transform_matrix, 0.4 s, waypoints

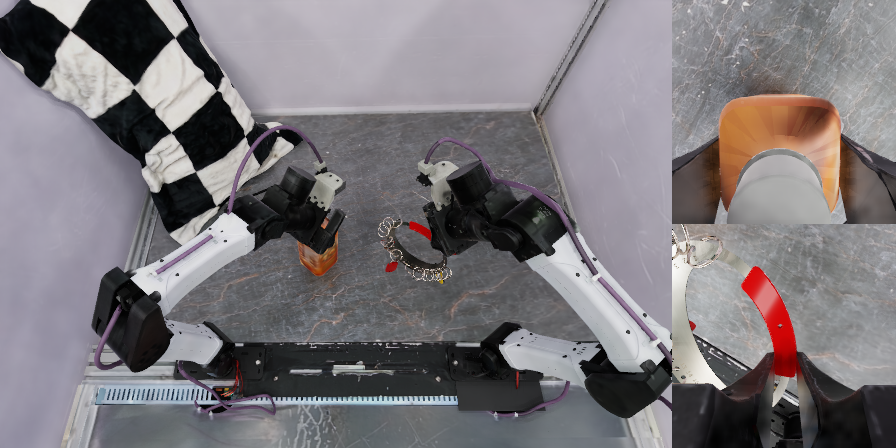R 189 -159 245, 46 35 -82, 55 -83 -4, 17. L 259 81 149, 43 -45 -78, -67 -74 6, 74. Camera -167 14 956, 48 3 -88, 1 -100 -3
right matrix: 0.694 0.553 0.461 0.189 0.432 -0.832 0.348 -0.159 0.577 -0.043 -0.816 0.245; gripper: 0.017
left matrix: 0.605 -0.669 0.431 0.259 -0.497 -0.741 -0.451 0.081 0.621 0.059 -0.781 0.149; gripper: 0.074

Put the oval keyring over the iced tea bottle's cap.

right matrix: 0.693 0.554 0.460 0.189 0.435 -0.831 0.346 -0.159 0.575 -0.040 -0.818 0.245; gripper: 0.000
left matrix: 0.555 -0.651 0.518 0.279 -0.476 -0.759 -0.443 0.064 0.682 -0.001 -0.731 0.139; gripper: 0.034
